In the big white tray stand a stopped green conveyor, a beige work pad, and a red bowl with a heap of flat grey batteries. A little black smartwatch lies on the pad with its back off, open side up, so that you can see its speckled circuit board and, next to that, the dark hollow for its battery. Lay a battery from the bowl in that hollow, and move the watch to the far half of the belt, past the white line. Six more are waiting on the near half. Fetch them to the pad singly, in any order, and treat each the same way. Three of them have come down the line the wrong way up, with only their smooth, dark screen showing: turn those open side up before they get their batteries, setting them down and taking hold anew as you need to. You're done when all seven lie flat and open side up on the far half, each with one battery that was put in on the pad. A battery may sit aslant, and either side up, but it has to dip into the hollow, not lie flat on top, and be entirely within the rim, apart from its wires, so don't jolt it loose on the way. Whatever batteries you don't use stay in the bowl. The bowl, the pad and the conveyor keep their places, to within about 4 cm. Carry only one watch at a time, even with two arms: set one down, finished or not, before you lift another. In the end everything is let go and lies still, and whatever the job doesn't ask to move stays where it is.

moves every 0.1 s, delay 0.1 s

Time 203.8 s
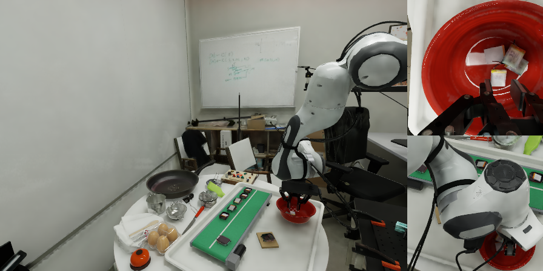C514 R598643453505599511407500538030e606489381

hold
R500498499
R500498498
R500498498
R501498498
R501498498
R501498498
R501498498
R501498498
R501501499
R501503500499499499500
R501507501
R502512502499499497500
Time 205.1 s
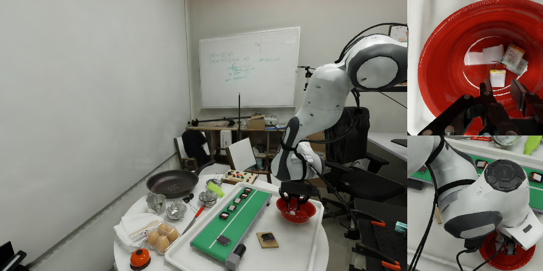C514 R597644454506599512407501537030e605490381

R502514502499499497500
R502516503
R500515503
R499513504
R499510504
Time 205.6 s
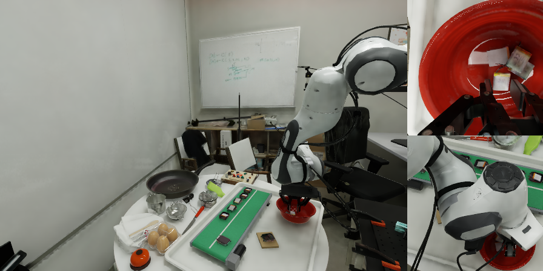C514 R598646453508599511407503536030e604492381

R499508505
R498507504
R498506504
R498506504
R499506504
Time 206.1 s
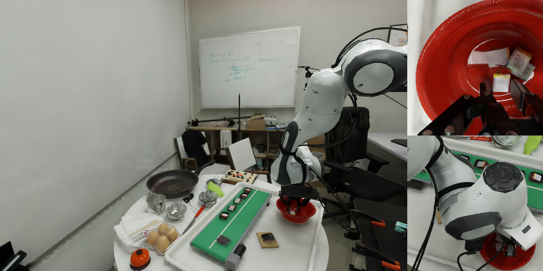C514 R598647454508599511407503536030e603493382

R500505502
R500504501
R499502499499501500470
R498500498499501501470
R498499497499501501473
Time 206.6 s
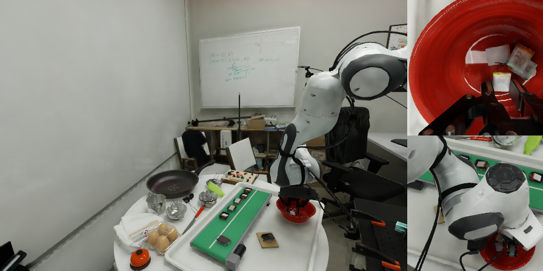C514 R598649455509599511407504536024e602494383

R499499497499500501479
R499499497499500501479
R500498498499500500479
R500498498
R500498498
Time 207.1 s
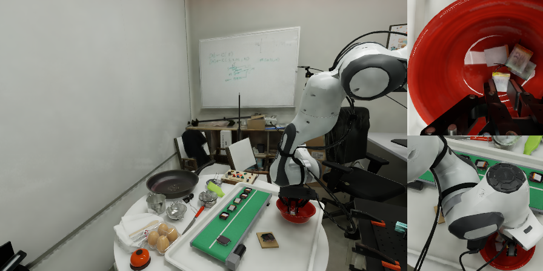C514 R598649455508599511407504537021e602495383

R500498498
R500498498
R500494498
R500490498499499500490
R500481498499495501490
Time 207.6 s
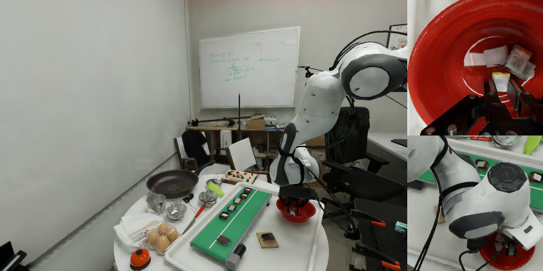C514 R598648454508599510407504537021e603494383

R500471499498492501490
R501459498496484502490
R502450496494479502490
R499449489493472503490
R495451482492467504490
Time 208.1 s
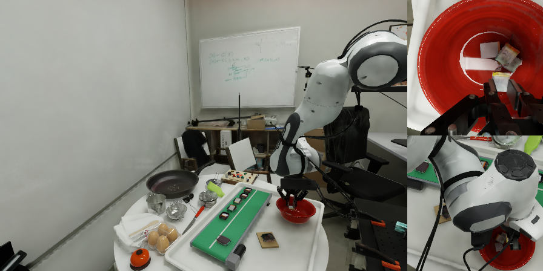C514 R595639455505600506403503524021e607487381

R485463470494460503490
R477473461496456502490
R469485453499452501490
R463493448500450500490
R466498453501454500490
